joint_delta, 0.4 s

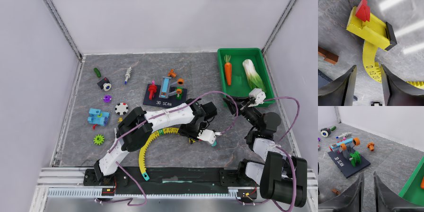R joints -14 65 11 69 -53 11, 296 -233 202, 75 64 14, 65 -76 0, 13. L joints -62 128 104 -64 2 55, 207 -59 42, -3 -5 -100, -88 47 0, 39. Camera -149 24 948, 48 4 -88, 1 -100 -4

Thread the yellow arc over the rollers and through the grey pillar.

R500500500500500500499 L502507471538499492499
